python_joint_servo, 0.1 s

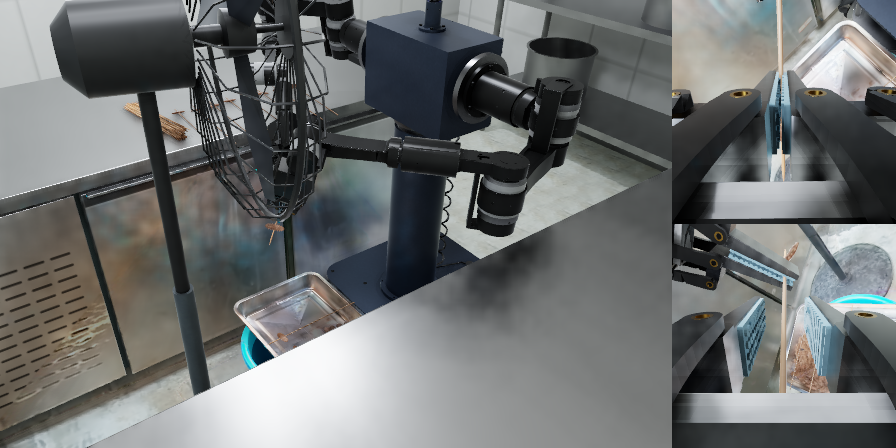R joints -9 29 -120 82 33 51, 418 -31 741, 40 68 -61, 30 -73 -61, 27. L joints -2 70 -66 66 -71 -90, 465 14 718, -1 -50 -87, -74 58 -33, 1. Camera 1024 1099 1522, -46 -69 -56, -83 56 0
right.servo_j([-0.161, 0.502, -2.097, 1.431, 0.574, 0.884])
right.gripper.move(0.027)
left.servo_j([-0.038, 1.223, -1.144, 1.155, -1.238, -1.565])
left.gripper.move(0.001)

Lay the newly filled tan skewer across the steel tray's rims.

right.gripper.move(0.030)
left.servo_j([-0.031, 1.209, -1.165, 1.161, -1.231, -1.574])
left.gripper.move(0.000)
